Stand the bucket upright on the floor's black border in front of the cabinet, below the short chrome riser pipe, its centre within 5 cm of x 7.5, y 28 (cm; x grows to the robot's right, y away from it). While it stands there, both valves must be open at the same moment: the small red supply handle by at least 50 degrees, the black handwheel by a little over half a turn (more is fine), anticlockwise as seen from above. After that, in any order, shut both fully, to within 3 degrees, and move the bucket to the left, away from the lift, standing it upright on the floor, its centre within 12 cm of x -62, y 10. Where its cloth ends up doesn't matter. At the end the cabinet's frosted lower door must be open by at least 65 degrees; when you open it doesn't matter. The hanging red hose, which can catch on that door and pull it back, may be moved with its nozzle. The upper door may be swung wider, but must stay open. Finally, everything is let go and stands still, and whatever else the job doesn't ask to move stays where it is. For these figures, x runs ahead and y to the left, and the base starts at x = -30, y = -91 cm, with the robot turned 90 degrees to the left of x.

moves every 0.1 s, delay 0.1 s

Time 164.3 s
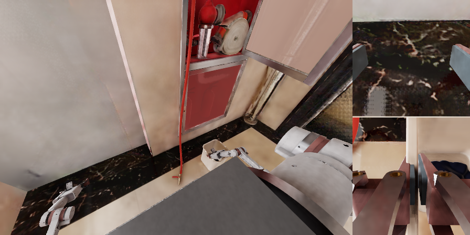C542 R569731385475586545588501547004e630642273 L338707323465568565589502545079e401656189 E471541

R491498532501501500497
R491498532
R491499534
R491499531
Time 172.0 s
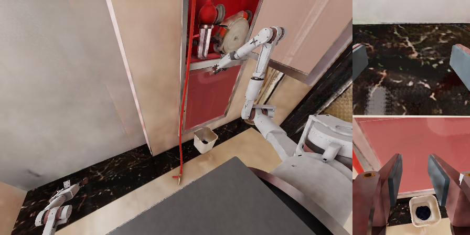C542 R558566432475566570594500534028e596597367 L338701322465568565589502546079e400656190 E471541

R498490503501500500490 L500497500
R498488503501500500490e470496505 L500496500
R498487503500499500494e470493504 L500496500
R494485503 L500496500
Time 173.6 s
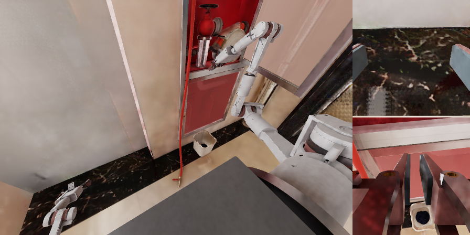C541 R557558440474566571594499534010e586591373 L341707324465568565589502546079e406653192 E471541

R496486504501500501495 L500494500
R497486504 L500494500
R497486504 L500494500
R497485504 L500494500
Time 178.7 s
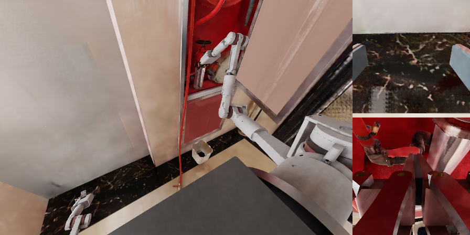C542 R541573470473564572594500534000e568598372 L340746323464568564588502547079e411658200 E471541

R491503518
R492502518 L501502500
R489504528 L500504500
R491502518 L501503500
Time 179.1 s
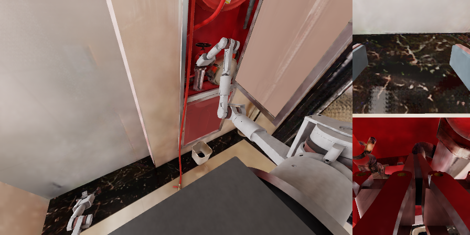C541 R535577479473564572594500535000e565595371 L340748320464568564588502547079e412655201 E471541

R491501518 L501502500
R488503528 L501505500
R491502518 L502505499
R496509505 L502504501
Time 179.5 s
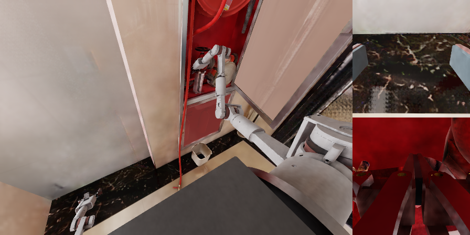C542 R534587488474564572594500534000e564598368 L341756321464568564588502547079e413657206 E471541

R500516502 L502505502
R501521501 L502508500
R500521501 L501506500
R504513496 L501504500
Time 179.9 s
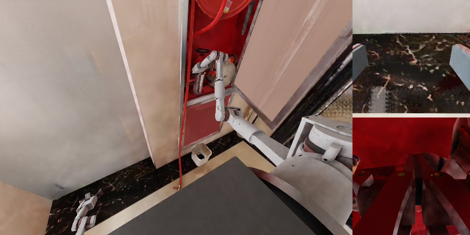C542 R531595486474565571594500535000e563601364 L340758317464568564588502547079e412656204 E471541

R507505490 L501502500
R508503489
R507503489
R505503488501495500500
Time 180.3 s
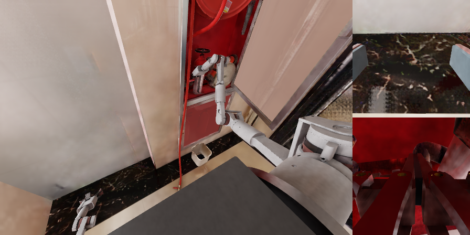C542 R532597482473564572594500535000e564605362 L340759317464568564588502547079e412656204 E471541

R503503486500491500500
R502503486500491500500
R500502487500491500500
R499502487500492500500
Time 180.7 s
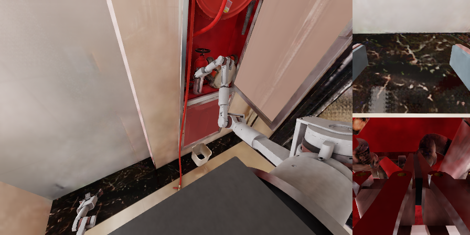C542 R533598476464564568589500546000e568609360 L340759317464568564588502547079e412656204 E471541

R496501488500493500500
R494501490500495500500
R493500492
R496501496
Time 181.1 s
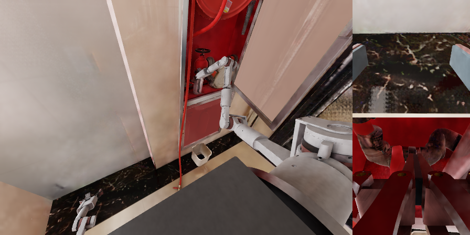C542 R532599472459564565584500554000e570610359 L340759317464568564588502547079e412656204 E471541

R498500499
R506495498
R512491498
R514485495500502500500
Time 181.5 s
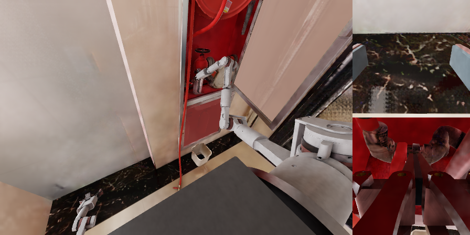C542 R532598470458564564584500555000e570611359 L340759317464568564588502547079e412656204 E471541

R514482490500505500500e508496504
R513478486500508500500e506497503
R513477483500509499500
R511475482501509500500
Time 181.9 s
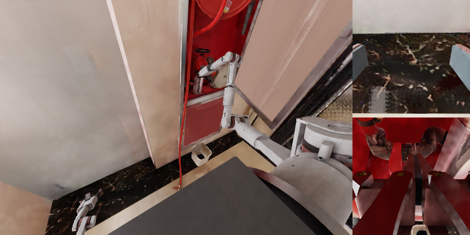C542 R539589464465565568589500546000e572609361 L340759317464568564588502547079e412656204 E471541

R511475482501509500500
R506485490500505500500
R501495499
hold
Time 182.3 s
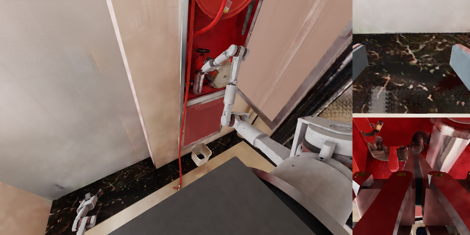C542 R542582460471564571592500538000e572608361 L340759317464568564588502547079e412656204 E471541

hold
hold
R503495498501504506514
R506491496502508513506
R506490496502509515505
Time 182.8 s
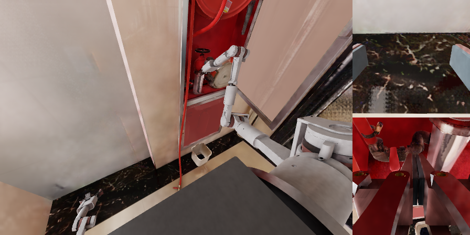C542 R543581459469561573594508532007e571609360 L340759317464568564588502547079e412656204 E471541

R506491496501509514500
R506491495501509514500
R506490495502509515500
R506490496502509515505e498511491
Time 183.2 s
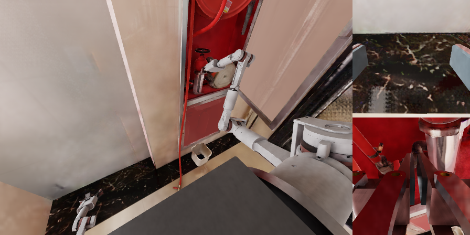C542 R546577457468553579594527521004e568613357 L340759317464568564588502547079e412656204 E471541

R507491496502509514505e498510492
R508491496502509513505
R506491495501509514500
R505491496502509515505
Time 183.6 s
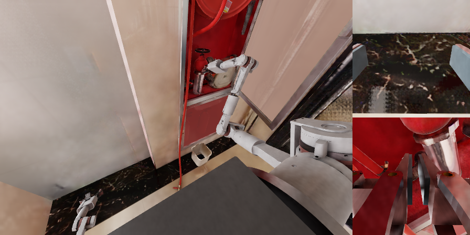C542 R549572455469543585588547509007e565618353 L340759317464568564588502547079e412656204 E471541

R505490497502509515500
R504491497501508514505e491507491
R504490498502508514500e492507491
R504491499502509514505
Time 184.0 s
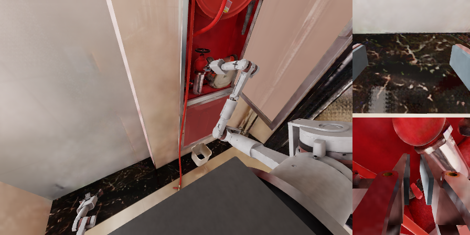C542 R551568454472534590576565499011e559621349 L340759317464568564588502547079e412656204 E471541

R502491499502509515500
R501489499503509514506
R501488500503509513500
R500488501504510513506
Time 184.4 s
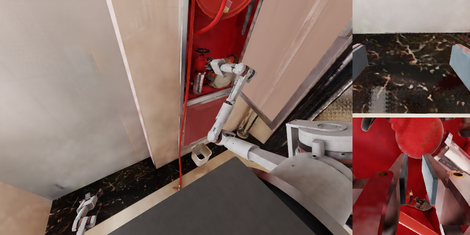C542 R553563454480524595559581492016e552623344 L340759317464568564588502547079e412656204 E471541

R499488502505510513505e484506486
R497488503505510513507e485504487
R498488504505510512505
R496488505505509512507
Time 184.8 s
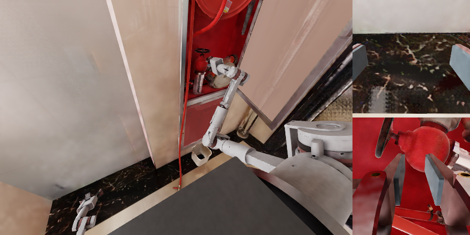C542 R554558456492514599539592491023e543624339 L340759317464568564588502547079e412656204 E471541

R495488506505510512506
R494488506505510513507
R494488506504509513505
R495488508505510512507e485493494
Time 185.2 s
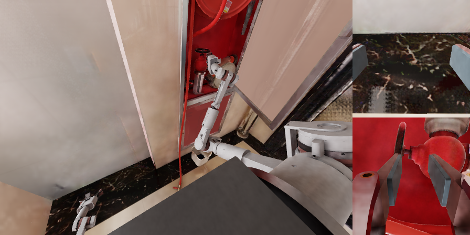C542 R553552458506505600519598494030e532622333 L340759317464568564588502547079e412656204 E471541

R494490508505510513505e490495496
R495492509504511509505
R495492511503513506500
R494493514501515503500e489483507
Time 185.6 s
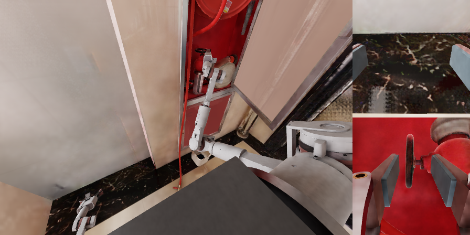C542 R552548463526500596500600500036e525617332 L340759317464568564588502547079e412656204 E471541

R493495516500516500500e500483517
R495494515500515498500
R496498513499513499500
R496498511500510499500e509487520
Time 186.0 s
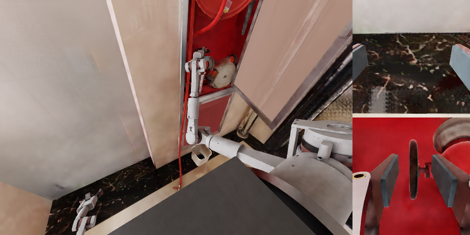C542 R550547469545501589499600500036e522610336 L340759317464568564588502547079e412656204 E471541

R497497506500505499500e514496517
R499495505501504499500
R499498506500505499500
R499498506500505499500
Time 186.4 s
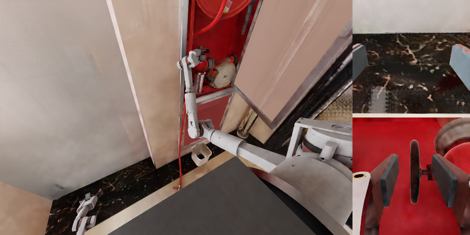C542 R549547472554500584500600500036e525606342 L340759317464568564588502547079e412656204 E471541

R499498505500505500500
R499499504500504500500e507490512
R498498504500504500500e508491512
R500497505500505499500
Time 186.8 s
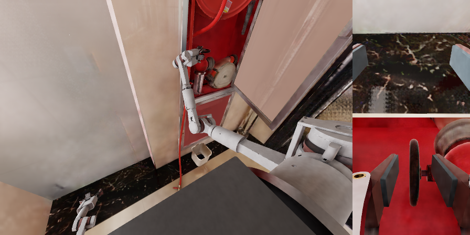C542 R548547474559501580500600499036e526602345 L340759317464568564588502547079e412656204 E471541

R499498504
R500498501
hold
hold
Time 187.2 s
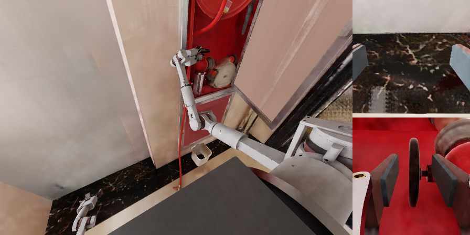C542 R548547475562500578500600499036e527599348 L340759317464568564588502547079e412656204 E471541

hold
R506500508
R513499516
R517499518501500501493
R517499518501500501493
R510499511500501500465
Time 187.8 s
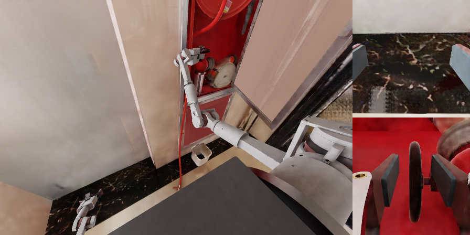C542 R553547481562500578500600500033e530598351 L340759317464568564588502547079e412656205 E471541

R503497502500500500469
R500499500500500500482
R499500500500500500487 L500502500
R500499500500500500487 L500502500
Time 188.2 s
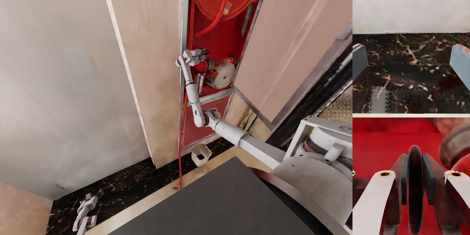C541 R553546486561500579500600500014e532595355 L340757318463568564588502548079e414653208 E471541

R500499500500500500487
R503499502500492500490
R507499503500485500490
R510501502500485500490
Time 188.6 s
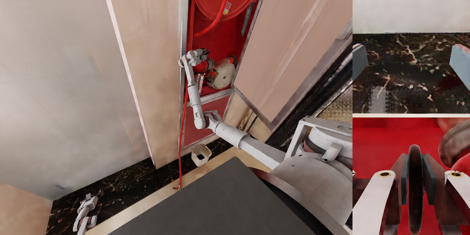C541 R554546486555501584500600499014e533599354 L340758318463568564588502548079e414653208 E471541

R510501502500485500490
R509500502500487500490e522519499
R510500502500489500490e525515502
R508500503500489500490
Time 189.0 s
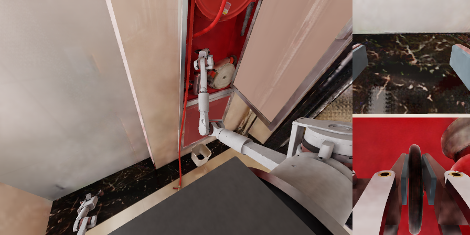C541 R556546488534501594500600499014e540609352 L340758318463568564588502548079e414653208 E471541

R507501503500490500490
R507500504500490500490
R507500504500490500490
R507500504500490500490
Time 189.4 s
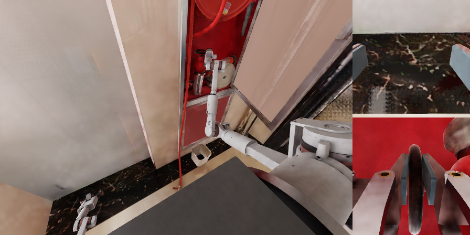C541 R557546490517501599500600499014e550613354 L340758318463568564588502548079e414653208 E471541

R506500504500490500490e534505506
R507500505500490500490e536504507
R507500505500490500490
R506499505500490500490
